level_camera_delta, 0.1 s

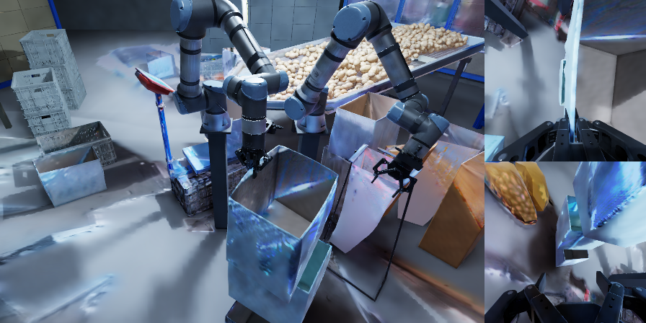R 535 735 861, -52 82 -24, -76 -32 56, 87. L 38 616 807, 1 100 -6, 88 -3 -48, 10. Camera 1517, 0 57 82, 100 0 0

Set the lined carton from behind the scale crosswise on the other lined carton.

R500500500500500500501 L501512501500500500490
